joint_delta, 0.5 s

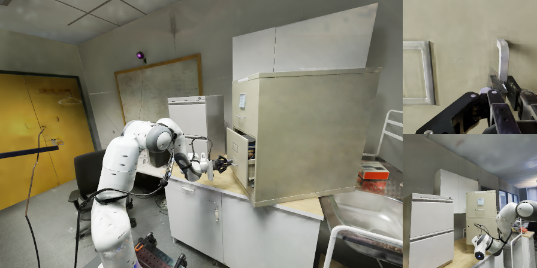R joints -20 20 20 -122 -128 110 55, 706 -197 220, 65 -76 1, 0 -1 -100, 11. Camera -180 -542 670, 81 54 -24, 54 -84 -6

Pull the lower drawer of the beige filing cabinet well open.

R553403551356594437526489
